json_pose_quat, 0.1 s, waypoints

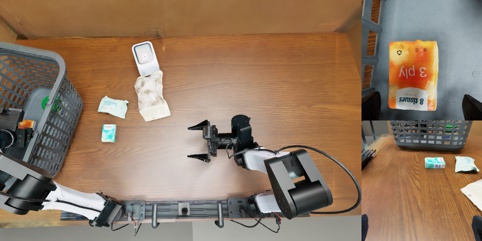R 227 -22 109, 5 98 -18, 100 -5 -2, 97. L 287 609 81, 43 15 -89, -5 -98 -19, 68. Camera 52 18 902, 31 -1 -95, -2 -100 0
{"right": {"position": [0.227, -0.022, 0.109], "rotation": [0.447, -0.562, -0.523, -0.459], "gripper": 0.097}, "left": {"position": [0.287, 0.609, 0.081], "rotation": [0.087, -0.971, 0.048, -0.219], "gripper": 0.068}}

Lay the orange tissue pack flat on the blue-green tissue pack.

{"right": {"position": [0.226, -0.022, 0.109], "rotation": [0.450, -0.562, -0.523, -0.456]}, "left": {"position": [0.287, 0.609, 0.083], "rotation": [0.089, -0.970, 0.049, -0.219], "gripper": 0.067}}
